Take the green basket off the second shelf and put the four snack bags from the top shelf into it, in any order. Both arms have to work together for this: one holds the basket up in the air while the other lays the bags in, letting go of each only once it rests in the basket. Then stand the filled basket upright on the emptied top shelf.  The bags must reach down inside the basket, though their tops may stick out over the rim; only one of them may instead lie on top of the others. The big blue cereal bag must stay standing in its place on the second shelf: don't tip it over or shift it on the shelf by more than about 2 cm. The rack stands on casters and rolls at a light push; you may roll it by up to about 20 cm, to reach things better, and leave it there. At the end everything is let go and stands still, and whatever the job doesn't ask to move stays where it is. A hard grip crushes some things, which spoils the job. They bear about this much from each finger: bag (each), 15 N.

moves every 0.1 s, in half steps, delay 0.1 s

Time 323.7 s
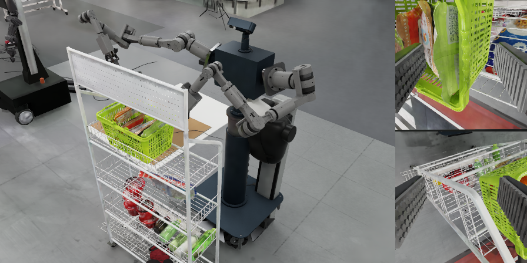C534 R385724727538588472552455427060e388703786 L470729616451582530567557452058e560709571

done
